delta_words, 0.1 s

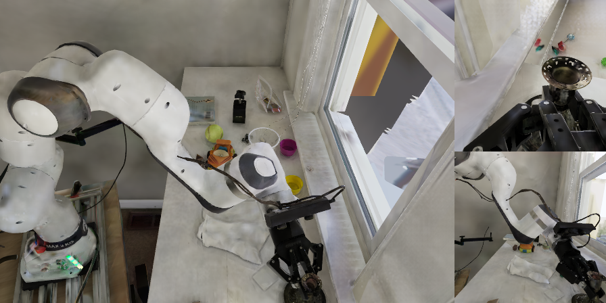R 175 682 254, 31 40 -86, -94 0 -34, 23. Camera 742, 0 71 70, 100 0 0

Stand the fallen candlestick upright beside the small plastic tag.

R left 1 down 9 tipaway 0 close 22
